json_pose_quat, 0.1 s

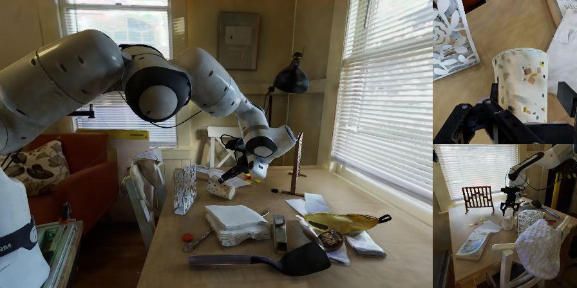R 632 245 84, -38 66 -65, 87 49 -1, 69. Camera 250 -526 424, 39 89 -21, 92 -40 1
{"arm": {"position": [0.632, 0.245, 0.084], "rotation": [0.364, -0.458, -0.784, -0.207], "gripper": 0.069}}

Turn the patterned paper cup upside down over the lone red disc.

{"arm": {"position": [0.633, 0.247, 0.075], "rotation": [0.358, -0.466, -0.782, -0.207]}}
